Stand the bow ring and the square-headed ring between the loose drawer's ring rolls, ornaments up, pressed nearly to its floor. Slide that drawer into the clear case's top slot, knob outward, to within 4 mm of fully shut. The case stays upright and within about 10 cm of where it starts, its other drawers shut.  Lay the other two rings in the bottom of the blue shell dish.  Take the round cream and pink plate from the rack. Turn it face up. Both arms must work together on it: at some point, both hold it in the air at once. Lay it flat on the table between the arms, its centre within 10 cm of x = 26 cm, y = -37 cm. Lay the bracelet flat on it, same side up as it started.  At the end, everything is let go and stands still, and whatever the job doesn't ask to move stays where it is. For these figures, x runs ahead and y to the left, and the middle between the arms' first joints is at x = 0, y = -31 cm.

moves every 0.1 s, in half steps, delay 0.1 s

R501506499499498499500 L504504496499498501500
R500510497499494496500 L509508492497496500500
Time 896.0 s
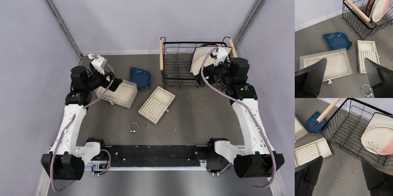C561 R560659374456537582588502547088 L452662374558527577581487443088

R502526493496488490500 L516522479493488501495
R502540490493480487500 L525532468491482502495
R505558485491472481491 L536542456487474504491
R505570482488466478491 L533546453484464504494
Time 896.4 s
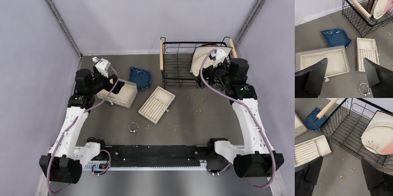C561 R560662374454540579587499550087 L456667370555531577583487446083

R501560480491466481494 L520542465486464502495
R499558479491464481495 L513548469484458504493
R498558477491462481495 L510554472484454504493
R499556479492464483500 L514552471484456504495
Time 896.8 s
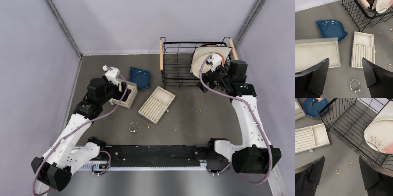C561 R562671372449549571579495560078 L463674362547539579588486455074

R500562476491462481494 L514554468486456502493
R501562475491462481495 L508554471487450504493
R500558476492464483500 L508556471487452504495
R498560474491464484494 L514562468486452505493
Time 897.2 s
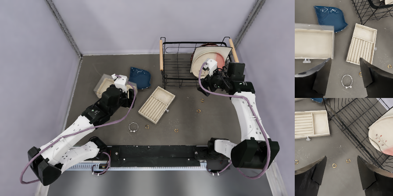C561 R564679370446558561569490571071 L470683355535547581594487467066

R500562473491462484494 L510564469487450504493
R500560473489464485500 L511562468489452502495
R501560472489464485495 L513564467490452504493
R500560470489464485495 L511564468490452504493
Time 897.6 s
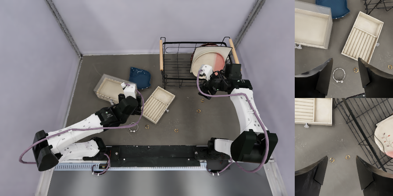C561 R565688367444566550557487581065 L476694348521556580598489482059

R501558472489464485500 L515560467491454502495
R503560470488464484494 L520552468493454501493
R504562472488466484495 L527540470496454498493
R505562470488466481500 L528538471497456497495
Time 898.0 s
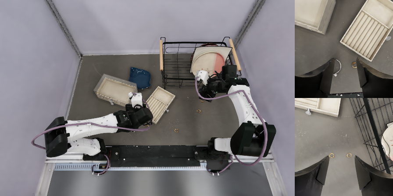C561 R566697365443574537541487590056 L481708340502565576600495501047

R507564469488466481495 L527544470497458497494
R508566468487464480495 L525548468497460500494
R507562469487468480500 L524542473497464500500
R507570466485464478494 L522540474499466501500
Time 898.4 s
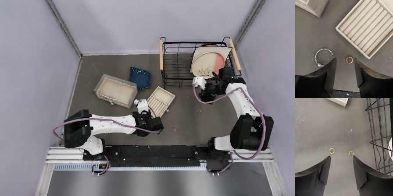C561 R568705363446580527529488595052 L485718334491569572599498515042

R508574465484460477494 L519536474497468500500
R507560469485468481500 L515522481500476500500
R507556469487468482495 L508512485500482500495
R505548470488472484495 L502502490500488500495
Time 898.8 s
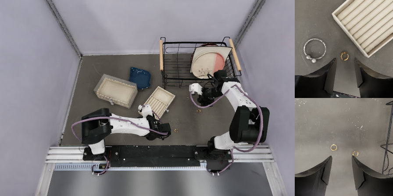C561 R569714360451586515514491599045 L489725331481570569596499527041

R505548470488472484500 L503498492499490501500
R505540473488478487500 L503498492499494501500
R504534478490480490500 L502496493
R504528480492482491500 L497494494
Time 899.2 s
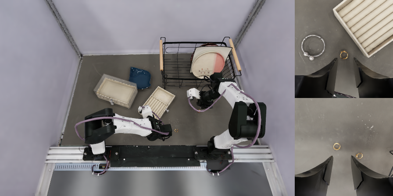C561 R570720358457590506502494600042 L490726330480571568595497531037

R502528482492484494500 L499492496
R499528482492484494500 L497492497
R499524482492486494500 L497492497
R498522483492486494500 L499496499
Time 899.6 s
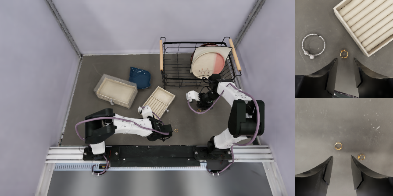C561 R571723357460592502496496600042 L490726329479571567595498532037

R501522483492486494500
R499518484492490497500
R499514484493492498500
R496508484494494500500
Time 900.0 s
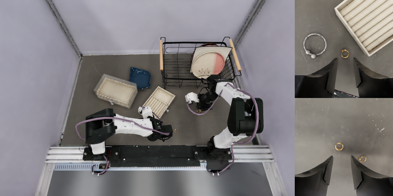C561 R572725356463593500492497600042 L490725329478571567595499532037

R495506486493494501500
R495506486493496501500
R495506486493496501500
R495504486494496503500
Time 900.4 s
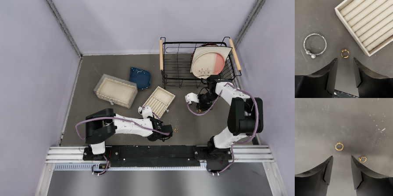C561 R572726356463593499491497600042 L490725329478571567595499532037

R496502487496498501495
R498502489
R498500491
R497500494
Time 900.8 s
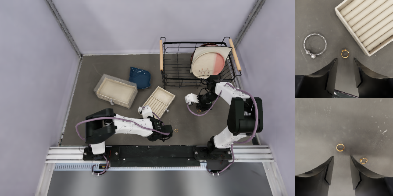C561 R572727355463593498490498599037 L490725329478571567595499532037

hold
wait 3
R499504499 L500504503
R496508498 L498508504
R494520497 L497518506
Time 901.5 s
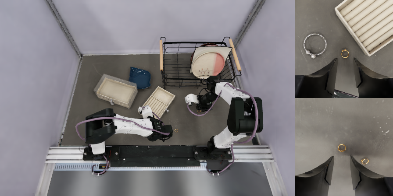C561 R571727354463593496489500599037 L490725329478571567595499532037

R493526501 L491526508
R493526507 L486530508
R492524512504500502500 L480534508500500506500
R494520517506500500500 L479532506500500508500
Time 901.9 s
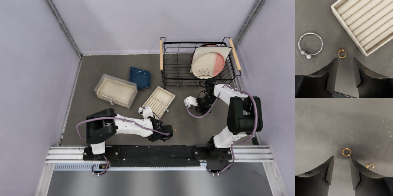C561 R571730352463593494488502599037 L491727329480571567595496532037

R495520515506502500500 L479532506500500508500
R497516514506502500500 L477526508500500508500
R499514514506504500500 L476524506500500508500
R499512514506504500500 L477522508500500508500
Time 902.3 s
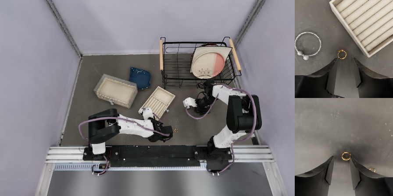C561 R570733352463593494487502599037 L491730329480571567595496532037

R499510514504504502500 L476522506500500508500
R500510511 L474522507500500508500
R500506511 L473518506500500508500
R500506511 L474514507500500508500
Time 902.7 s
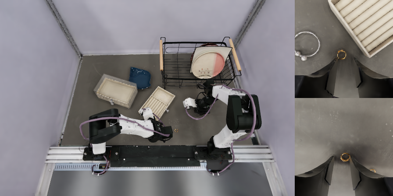C561 R570734352463593494487501599037 L492731329480571568595496532037

R500506511 L474514507500500508500
R500506511 L473512506500500508500
R500506511 L473512506500498508500
R500506511 L477508505500498508500
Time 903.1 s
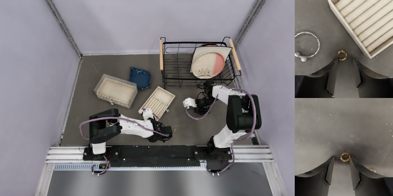C561 R570734352463593494487501599037 L491732330480571568595497531037

R500506511 L486506502
R500506511 L489506500
R500506511 L492506500
R500506511 L493506498
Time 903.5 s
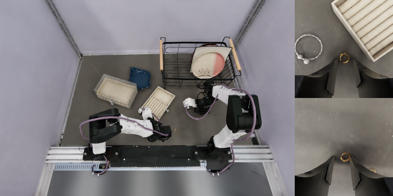C561 R570734352463593494487501599037 L489732331479570568595498532037

R500506511 L496506498
R500506511 L497506497
R500506511 L497506497
R500506511 L497506497
R499502514 L497506497497500500463
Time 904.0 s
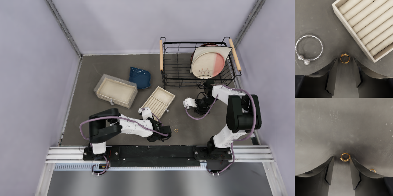C561 R570734352463593494487501599037 L489732331478570568595498532037

R497498517 L497506497497500500463
R498496518 L502504496497500500476
R496496520 L500506494496500498482
R495498521 L500492494496500498482
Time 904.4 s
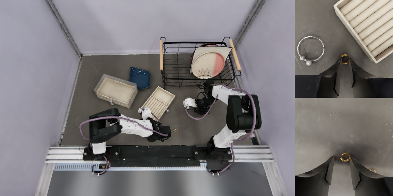C561 R570734352463593494487501599037 L488732331478569569595499532019

R496498522504504502500 L502480496496500498482
R496500522504504502500 L502472496
R496500522504504502500 L504472496
R495502521 L504466496
R496502520 L512460495497500494490
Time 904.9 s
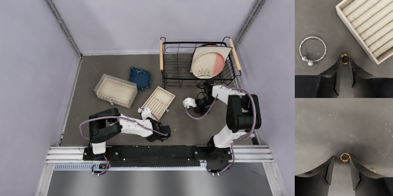C561 R570734352463593494487502599037 L487732331476569568595501532019

R496504520 L514454495499500493490
R496506520 L520448498499500490490
R496506520 L526444498499500487490
R496506520 L527446500501500486490
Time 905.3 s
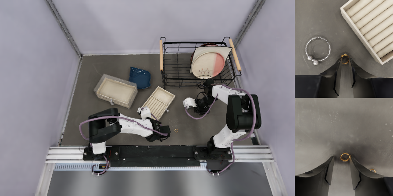C561 R570734352463593494487502599037 L486730330474569567595505532019

R496506520 L526452498501500486490
R496506520 L523460498501500486490
R496508520 L524462500501500486490
R496506520 L526464498501500486490
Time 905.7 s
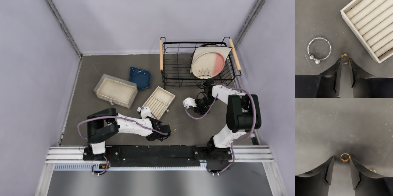C561 R570734352463593494487502599037 L485729330474569567595505532019

R496506520 L526464498501500486490
R496506520 L524468500502500487500
R496508520 L516480499500502492500
R496506520 L506494497
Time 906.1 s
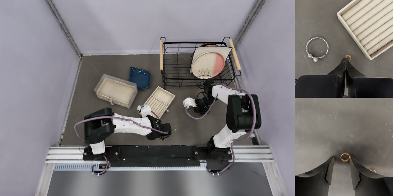C561 R570734352463593494487502599037 L488725331477570568595499532001

R496506520 L500502497
R496506520 L500504497
R496506520
R496508520
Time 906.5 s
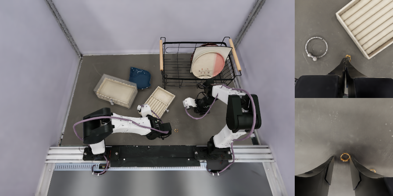C561 R570734352463593494487502599037 L489724331478570567595498532001

R496506520
R496506520
R496506520
R496506520
R496506520
R496506520
R496506520506502500463 L500502500500500500537
R496508520504502502463 L500502500500500500537
R498506515503502500476 L500502500500500500530
R498506510500502500481
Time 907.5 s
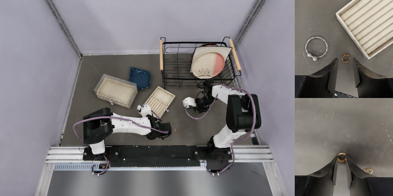C561 R570734354463593496487500599020 L489724331478570567595498532036

R500506508501502501481
R498506510501502501481
R498506510
R500506508
R497506508
R500490508 L499500499500504503500
R498474507 L499500499498506504500
R498458507 L499494496497516506500
R498442510 L500488494495522507500
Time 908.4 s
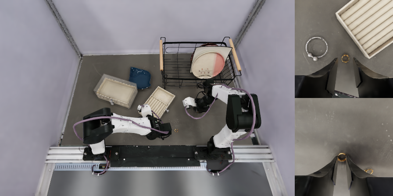C561 R570734353463593495488501599020 L489724331478570568595500531037

R498446513 L503480492494534511500
R498456510506502500490 L507470490493542510500
R498468507 L510468490491548511500
R498474507 L507472490491552514500
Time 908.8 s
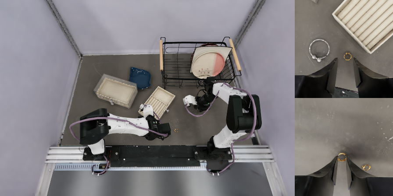C561 R569730354463593494487502599020 L488722329484572568598506516037

R500476511507502502490 L509476492490554515500
R499476514507504502490 L509478492490556515500
R499478514508502500490 L510480493490558515500
R500484511506502500490 L512480495491558514500
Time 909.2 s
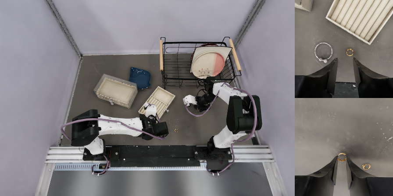C561 R569728354463593494487501599020 L488719328495574567598515491037

R501492504 L513482496491556514500
L513486499491556514500
L513488499491556514500
L511490500490556512500
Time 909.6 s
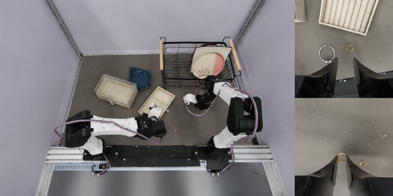C561 R569726355463593497488499599020 L489717327506578562591522464037

L511488503491554511500
L513488505490554510500
L514490506490556510500
L514494506490556510500
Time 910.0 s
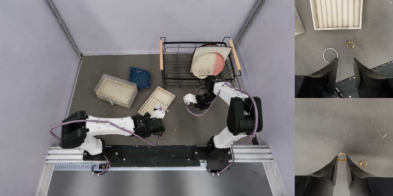C561 R569726355463593496488499599020 L489717326514582555576527441037

L514496506490556510500
L515496505490556510500
L515496505491556508500
L517494506491556508500
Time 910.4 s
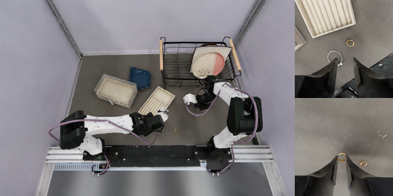C561 R569726355463593496488499599020 L489717326519587546555529422037

L520494506491556505500
L518496508490556507500
L521496508490556507500
L521496508490556507500
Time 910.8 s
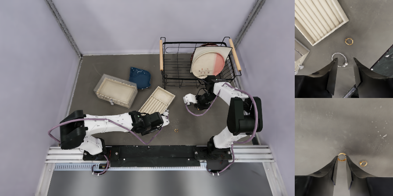C561 R569726355463593496488499599020 L489718326522591536531528409037

L521498508490556507500
L521498508488556508500
L521498508488556508500
L521498508488558508500
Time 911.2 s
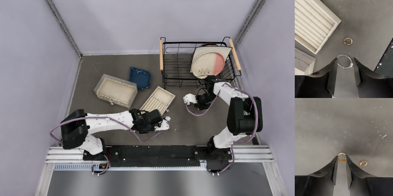C561 R569726355463593496488499599020 L489720327523594524501525403037

L520498506487558509500
L517500506487558509500
L517500506487556509500
L514502506487556509500
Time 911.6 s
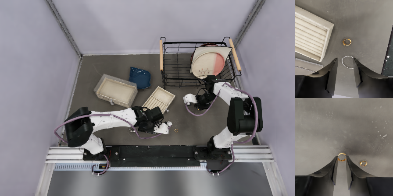C561 R569726355463593496488499599020 L490721327520597515477519405037

L513504505485556511500
L511506506485556511500
L511508506485556511500
L510510507485554511500
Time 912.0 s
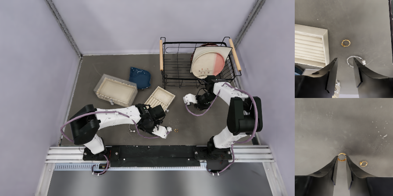C561 R569727355463593496488499599020 L490723328515599505451511413037

L510504505488540505500
L510502505489534502500
L508500503489530502500
L510500505489526502500
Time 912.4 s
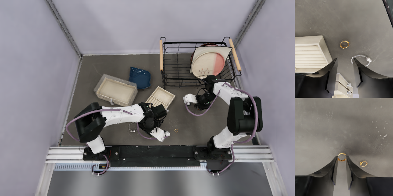C561 R569727355463593496488499599020 L490725328509600499434505425037

L510502505490520501500
L508498503490512498500
L510494502492506497500
L510494502493500495500
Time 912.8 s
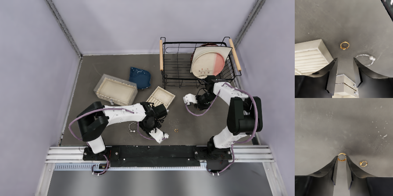C561 R569727355463593496488499599020 L490726329506600496426502432037

L510494502493498495500
L510494502493498495500
L510494502493498495500
L506496500
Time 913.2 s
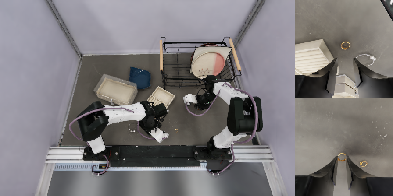C561 R569727355463593496488499599020 L491726329507600494426501432037

L503500497
hold
hold
hold
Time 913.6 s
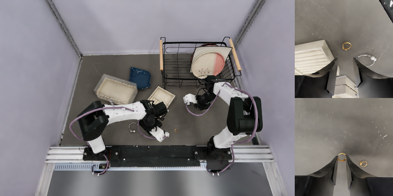C561 R569727355463593496488499599020 L492726329508599492426501432037

hold
R490496501500504503490 L500504500501504501500
R483492502501506504490 L500506497501508501500
R462480506502514509490 L500514494501520501500
R443468512504520510490 L500522489503530500500
R424456521507528513490 L499528484501536501500
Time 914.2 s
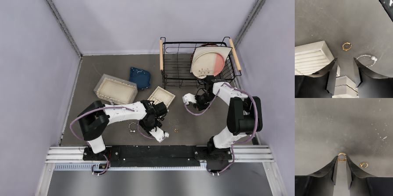C561 R567726354462592496491501600020 L492726329508599492424501435037

R415446529509536516490 L496534481501538501500
R421446529512538516490 L499532482501538501500
R421450532511540517490 L501530483503532500500
R419452534511542517490 L502528485501528499500
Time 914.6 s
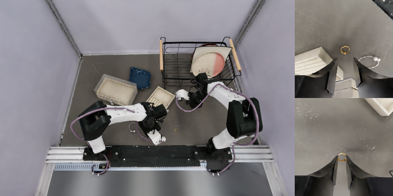C561 R555721356457590502502499600020 L492729328506599491415500447037

R419454536512542519490 L501526486501522499500
R415454541513542518490 L500526489500516500500
R412452543516544518490 L500524489501512501500
R416454548518544516490 L500522489501508501500
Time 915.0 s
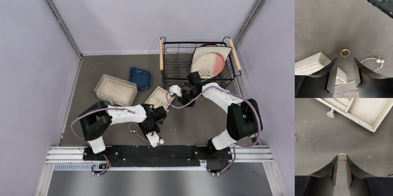C561 R542718358452587509518500598020 L492731327505599491411501455037

R417456552518546513490 L498520489501506501500
R419458556518550513490 L496518490
R424460556519548512490 L495516491
R421470559517548512490 L493514490
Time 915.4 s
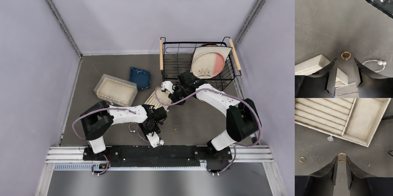C561 R529714361449584520533498594020 L492732327505599491410501456037

R420478561515550510490 L493514490
R425480561515548510490 L493514490
R424478565518550511490 L493512490
R424476571519552512490 L495510491
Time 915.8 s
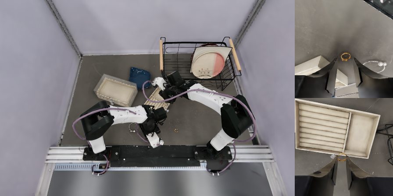C561 R517713365451582529549498587020 L492733326505599491410501456037

R429476571519548512490 L499504496
R430478578519550512490
R432480582519550512490
R437480582518548511490
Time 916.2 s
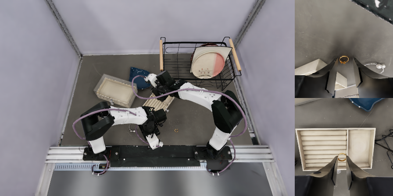C561 R504713372456580540565498576020 L492734325505599490409500457037

R441484590518548511490
R447486593517548512490
R451486594517546512490
R455490599515546510490
